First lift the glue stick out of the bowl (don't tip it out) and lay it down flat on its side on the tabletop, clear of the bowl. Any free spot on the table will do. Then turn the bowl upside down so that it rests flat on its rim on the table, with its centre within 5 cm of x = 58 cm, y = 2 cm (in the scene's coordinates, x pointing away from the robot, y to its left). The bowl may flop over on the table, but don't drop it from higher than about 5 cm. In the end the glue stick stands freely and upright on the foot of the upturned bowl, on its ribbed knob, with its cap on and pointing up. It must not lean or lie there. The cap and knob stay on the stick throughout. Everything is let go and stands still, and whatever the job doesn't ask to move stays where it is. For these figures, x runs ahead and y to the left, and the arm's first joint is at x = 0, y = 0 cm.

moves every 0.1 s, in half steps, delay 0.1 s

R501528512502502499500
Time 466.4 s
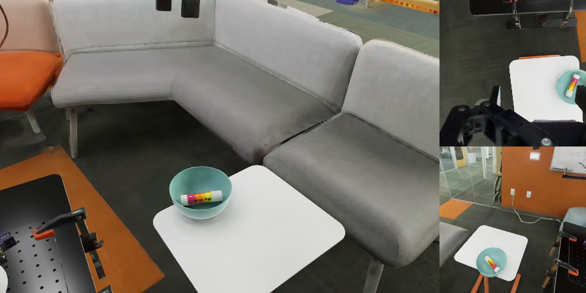C539 R491543368490596475452518586088e396474322

R500554524503504498500
R501578536505506496500
R502592543505508496495
R501596546505510496495
R501594546506510495500
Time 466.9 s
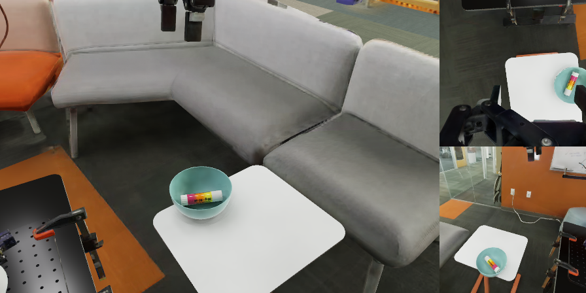C539 R492555372491597477454517587082e398474323

R499592547506512495500
R499590547506512495500
R498590546506512495500
R500590544506510495495
R500590544506510495495
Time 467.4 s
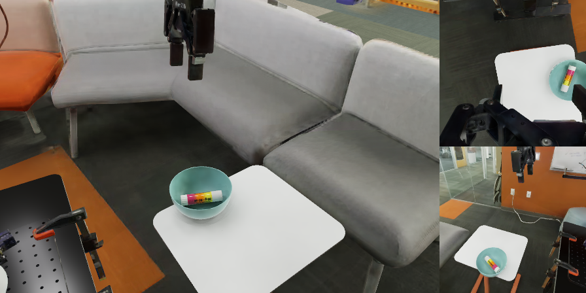C539 R492572380492598480458515590081e403474327

R501590546506510495500
R499590547508512497500
R499590547508512497500
R501590546508512497500
R501590546506512495495
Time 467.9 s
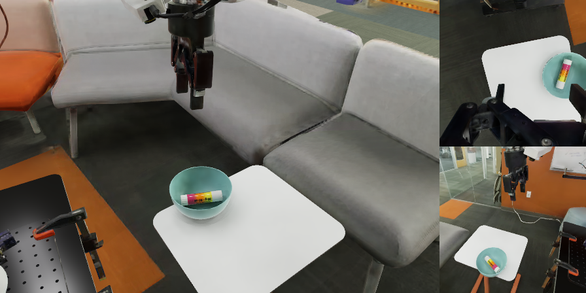C539 R492589388492598484462512592077e409475331

R501590546506510495495
R499590547506510495500
R501590546506510495500
R502590548506512495500
R503590545506512495500
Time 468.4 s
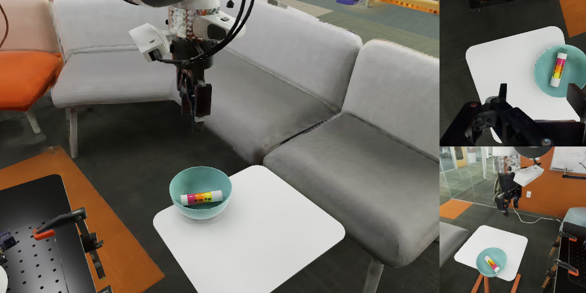C539 R492607396494599488467509594072e419478338

R503590545506510495495
R504592544506510495495
R504592544505510496500
R505592545504510495500
R508592546504510495500
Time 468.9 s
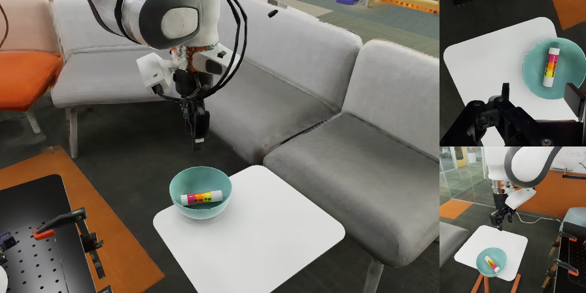C539 R492623403494600492472506596067e428482345

R511590549504508495500
R513590549504508495495
R515592548505510494495
R517592547505510494500
R515594546504510495500
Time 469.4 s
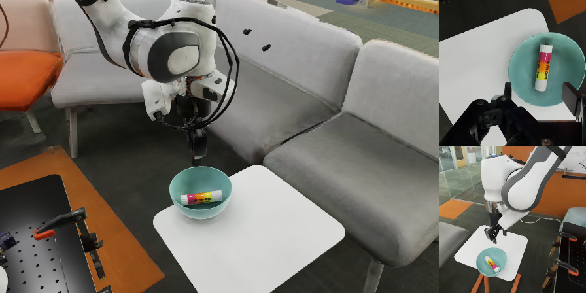C539 R491639411496600496477503597062e438490354

R517590544504508495500
R517566534502506496500
R519558530501506494500
R520548528503506493500
R519544526503506493500
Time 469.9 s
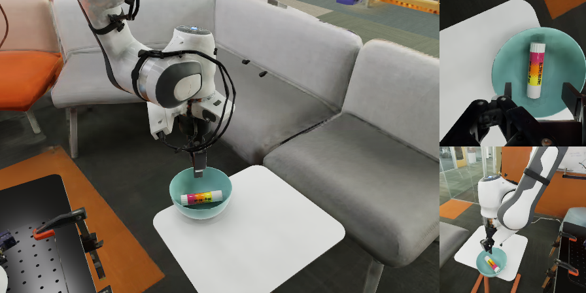C539 R492653417497600498480501598062e445498361

R514532519501504494500
R513528515501504494495
R513524515501504494495
R514522512501504494500
R514522512
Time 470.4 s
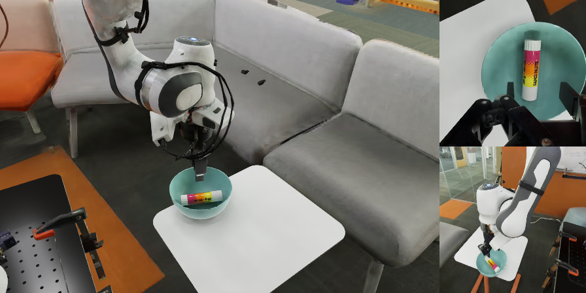C539 R492658419498600499481500598057e447503364

R513522511
R511522512
R511522512500504497500
R513516511
R513512508
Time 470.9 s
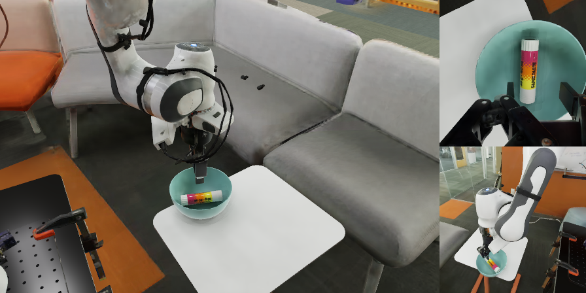C539 R492661421498600499482500598057e448505366

R512506506
R511504505
R510502503
R510502503
R508502501
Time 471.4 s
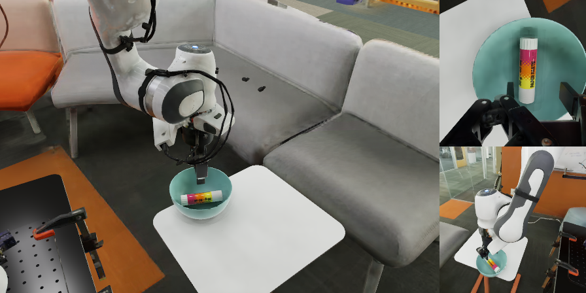C539 R493662421498600500483500599057e449506367

R506502501
hold
hold
hold
hold
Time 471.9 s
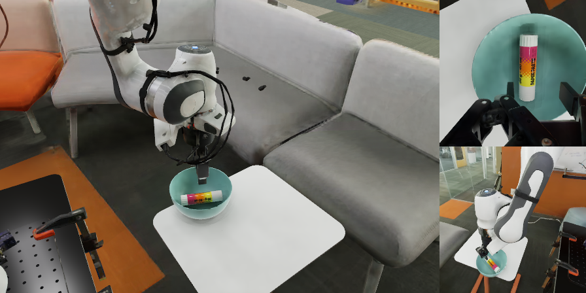C539 R494662421499600499483500599057e450508368

hold
R499528498
R499558498
R499578498
R499586498
R501580502
R502566503
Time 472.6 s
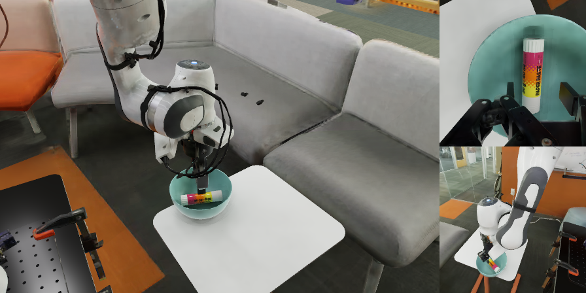C539 R493674420499600499483501599057e452514371

R505544506
R505532506
R506526505
R505522504
R504522502
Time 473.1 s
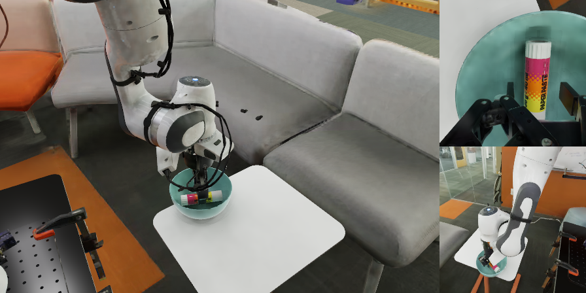C539 R493681421499600499483500599057e454521374

R501518502
R501516502
R501518502
R501518502
R501516502
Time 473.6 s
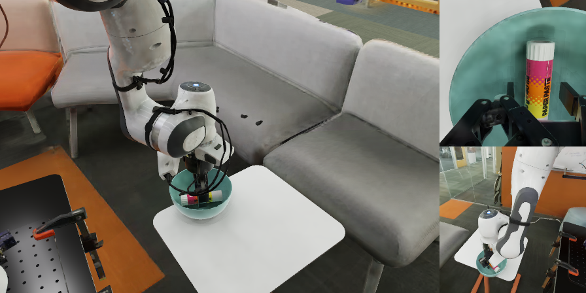C539 R493684421499600499483500599057e455523375

R500510500
R501506502
hold
hold
hold
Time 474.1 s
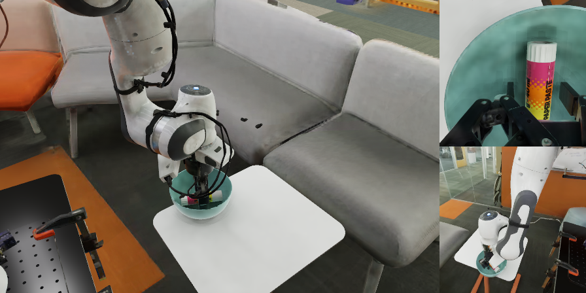C539 R493685421499600499483500599057e455524375

hold
hold
R499500498500500500460
R499500498500500500460
R499500498500500500460
R499500498500500500460
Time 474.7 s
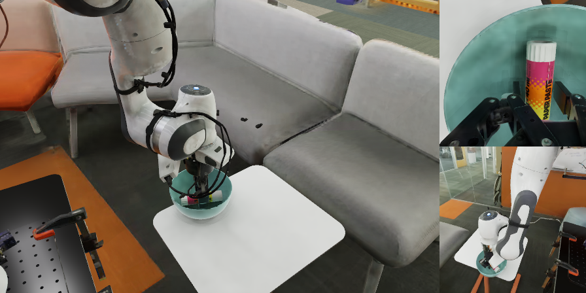C539 R493685421499600499483500599035e455524375

R499500498500500500465
R500500500500500500471
R499500498500500500471
R500500500500500500471
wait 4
R500454500500504500490
R499408498500508500490
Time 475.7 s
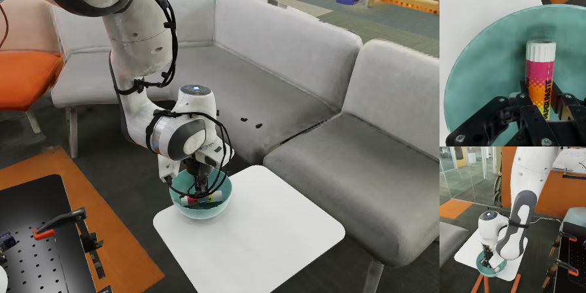C539 R493685421499600500484500599029e455522374

R502366486500512500490
R499336468498516501490
R499360434498516504490
R500394407496516505490
R500430387496516508490
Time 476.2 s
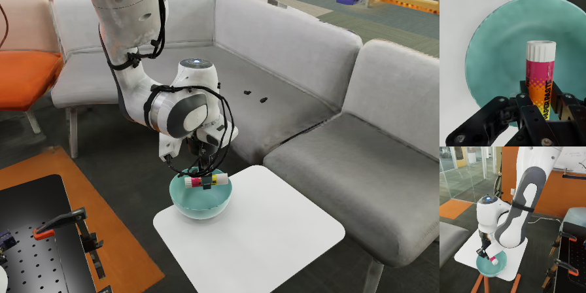C539 R498665417503600501493499600029e451510368

R501460381496514508490
R504474386497510507490
R507480394499508506490
R504480426
R506480429502502503490
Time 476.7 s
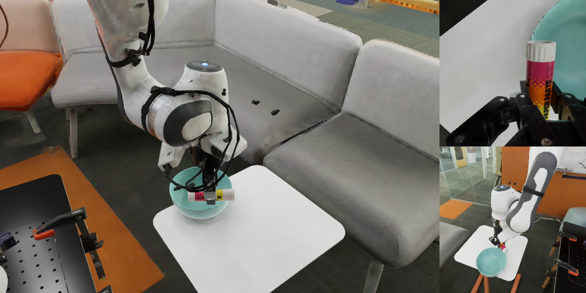C539 R502663399501600498501502600029e452504360

R508480425504502502490
R513480415504504502490
R509480430
R511480426504504502490
R511478423504504502490
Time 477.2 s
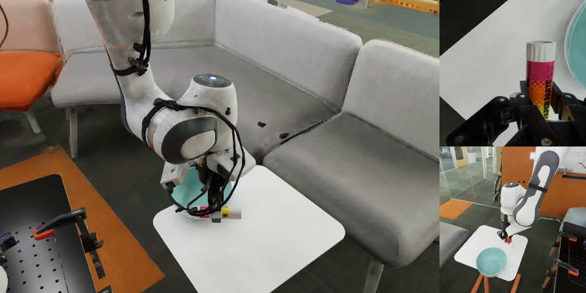C539 R505663386500600498505501600029e455502353

R514480413504504502490
R508480433
R510488431503502500490
R510496429503504500490
R514502421503506500490
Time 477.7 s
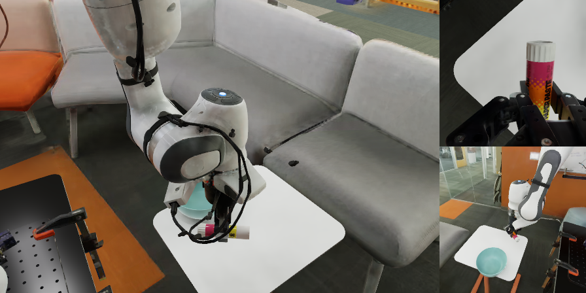C539 R509663372500600499510501599029e457502347

R513530432503508500490
R510556449503508500490
R504578468504506502490
R502586486
R506582495
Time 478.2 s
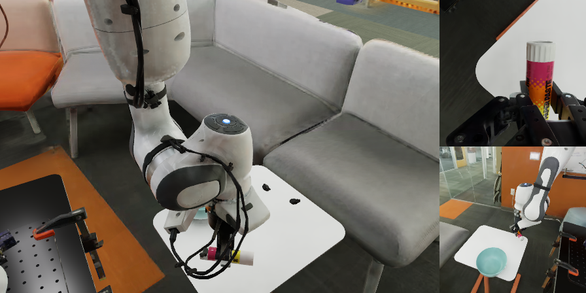C539 R509672362500600499517501599029e462507344

R512572499503500500490
R513548501
R513538501
R513530501
R510526500
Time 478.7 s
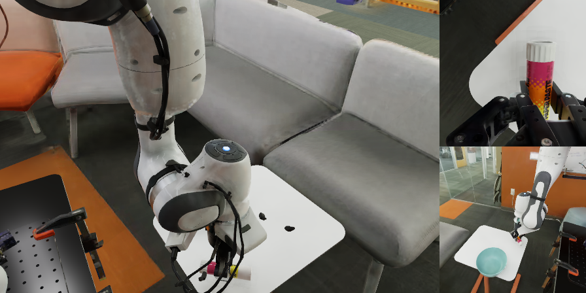C539 R509682362499600499517501598029e468516346

R510524500
R509518499
R507518500
R507518500
R507518500
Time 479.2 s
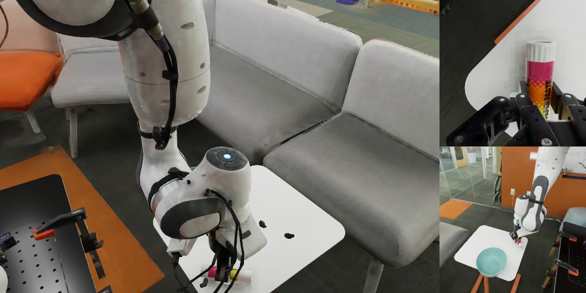C539 R510686362499600500518501598029e470519347

R507516500
R507512500
R507506500
R507502500
R507502500
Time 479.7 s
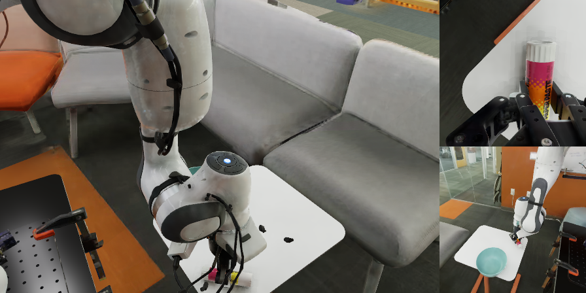C539 R510688362500600500518500598029e471521347

R506502498
R504502499
hold
hold
R498502504
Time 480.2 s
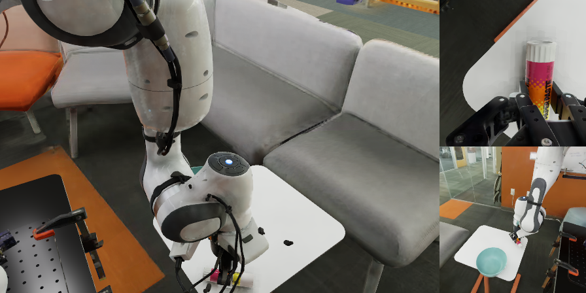C539 R511688361500600500517500599029e471521347

R498502504
R498502504
R498502504
R498502504
R498502504
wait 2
R497502500500500500519
R497502500500500500519
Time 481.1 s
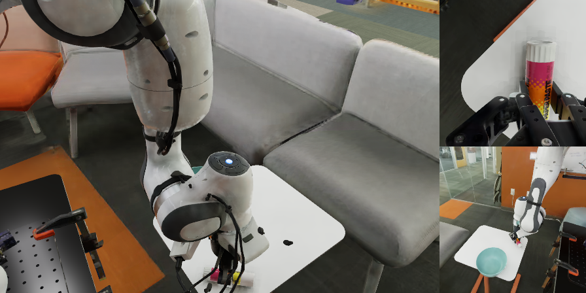C539 R511688362500600500516500599029e471522347

R497502500500500500519
R500500497500502500512
R505496496
R505494494
R504494495
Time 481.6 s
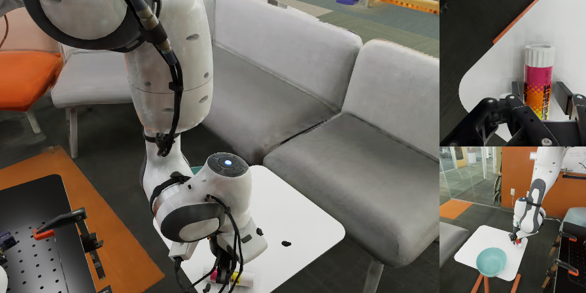C539 R510689362499600500517500599048e471522347

R504494495
R502494496
R500494497
R500494497
R500494497
R500454500502496499500
R500414500503490498500
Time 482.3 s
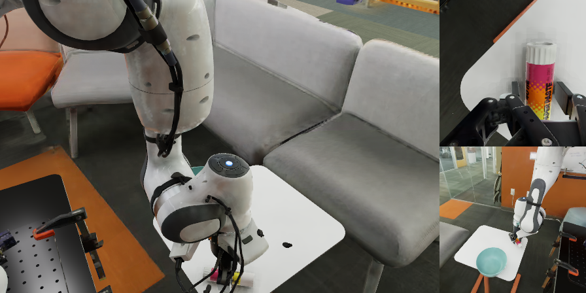C539 R511688362500600500517500599048e470520345

R497386500510478493500
R489372498515464489500
R481378501519456489500
R478388501521454485500
R478410511521452485500
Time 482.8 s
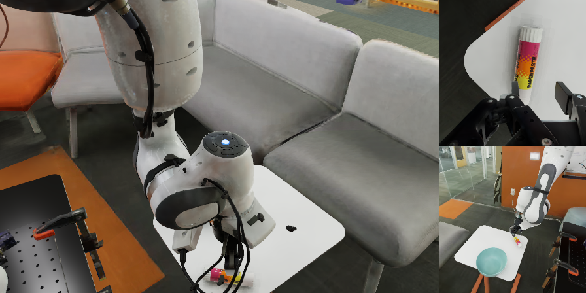C539 R514669363507599510499490600048e466509336

R479426522521452485500
R481446536523450484500
R487458547522450482500
R490472551522450482500
R493482559522452482500
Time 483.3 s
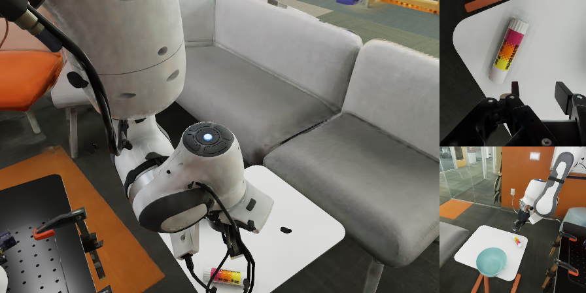C539 R513659368512596525469479593048e463504319

R496494567524452482500
R498504573524452482500
R502508575526452481500
R509510577526452481500
R513510579528452480500
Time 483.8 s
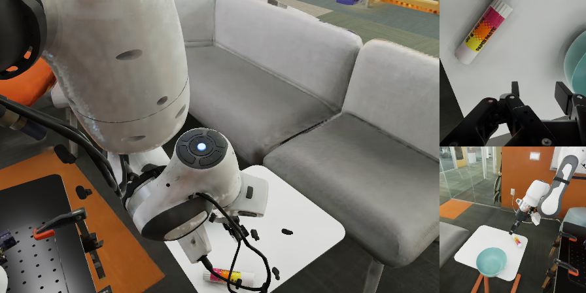C539 R511657379511591540441473576048e466510308

R513510579529454482500
R514512578529454482500
R513514577527454483500
R513514577526452481495
R513512577526452481495
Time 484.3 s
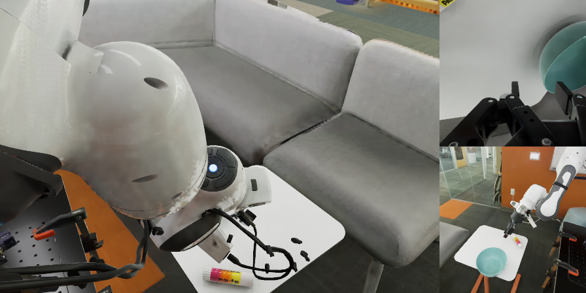C539 R512658392507582556419471552046e470526294

R513512577526454481500
R514510578527454483500
R514510578527454483500
R514510578529454482500
R514510578529454482500
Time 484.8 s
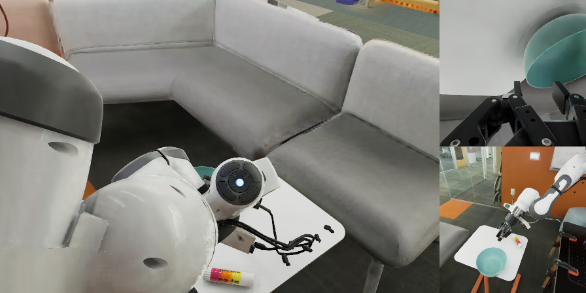C539 R513659404496574567406475522042e470547282

R512510575529458482500
R510508559522468486500
R509508553519474489500e500576510
R507506544516476491500e504552516
R504506539513476491500
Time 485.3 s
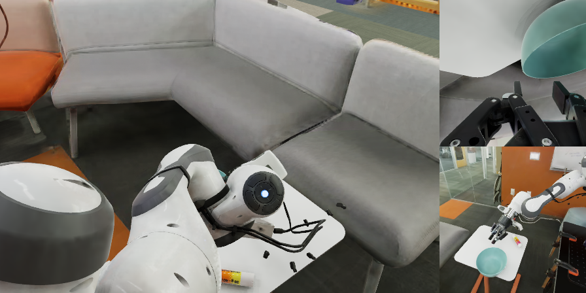C539 R514660413488565575402482500042e468564279

R502504530510480493500
R501506529508482494500
R499506530506482495500e515506528
R499508530506482495500e519500533
R498508531505482494500
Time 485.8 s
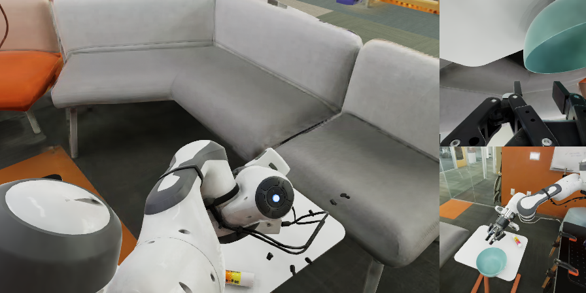C539 R515660418483561578401487489042e469568281

R499506526504482495500
R497506517502486496500
R498506511502490499500e510494517
R497506510500494500500e509494516
R496506508
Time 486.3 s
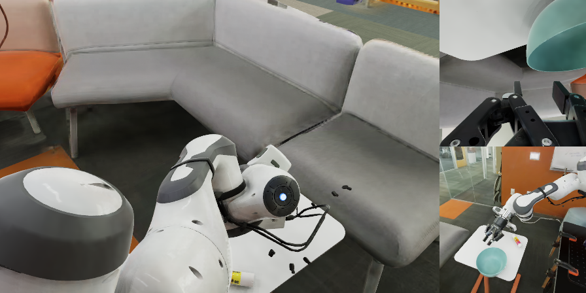C539 R515659420481559578402489484042e471568284

R495506506497494500500
R495506504
R498504501
hold
R499502496
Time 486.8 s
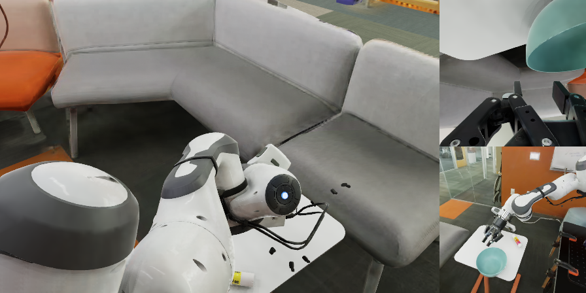C539 R514660421479560577402489482042e471568285

R499500496
R499500496
R499500496
hold
hold
hold
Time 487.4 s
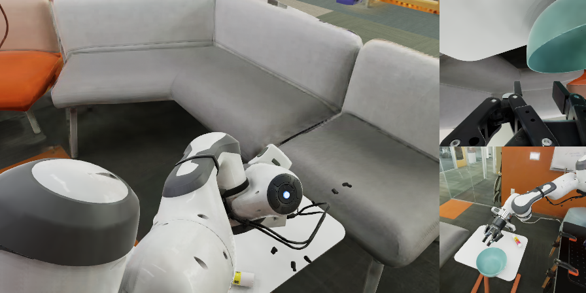C539 R515660421479560577402489482042e472568286

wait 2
R494522512
R490542524
R493542525
R499548530502502499495e518518542
R506546535506504498495e516520543
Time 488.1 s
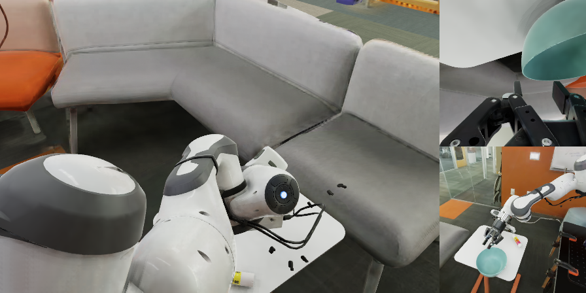C539 R512665422477561575403487480041e473568288

R509546533505506496500
R510536525502506496500
R511530522502506496500
R510528520503506498500
R508528519505506496500e509512526
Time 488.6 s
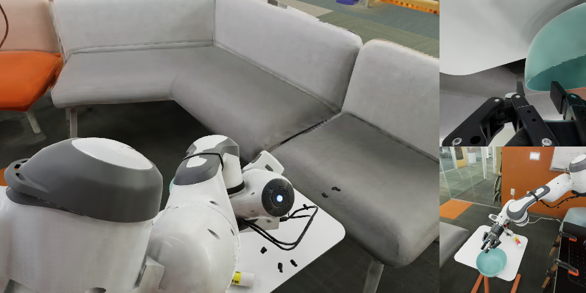C539 R511670426477562575403488480037e475569294

R508528521506506498500e508512529
R507524517503504498500
R506524515
R507524513
R507526513
